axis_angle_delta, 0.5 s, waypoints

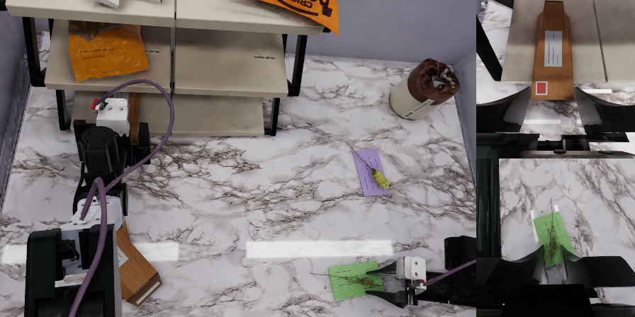R 181 -211 22, 17 85 -49, 98 -19 0, 34. L 501 344 27, 87 0 -49, 0 -100 0, 92. Camera 144 210 858, 35 -15 -92, -3 -99 15

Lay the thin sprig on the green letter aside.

right position: -0.8 0.1 2.0; rotation: 0.18 0.98 0.01 2.8; gripper: 1.7
left position: -6.9 0.2 6.9; rotation: 0.03 0.13 0.99 2.9; gripper: 9.4
